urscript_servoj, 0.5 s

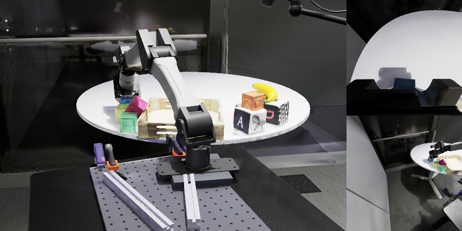R joints 15 152 125 -16 9 8, 632 147 32, 74 4 -67, 5 -100 0, 47. Camera -850 197 493, 93 -15 -33, -16 -99 0
servoj([0.2603, 2.6515, 2.1879, -0.2759, 0.1564, 0.1376])
rq_move(94)

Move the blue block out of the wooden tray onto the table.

servoj([0.2615, 2.6496, 2.1972, -0.2846, 0.1627, 0.1426])
rq_move(24)
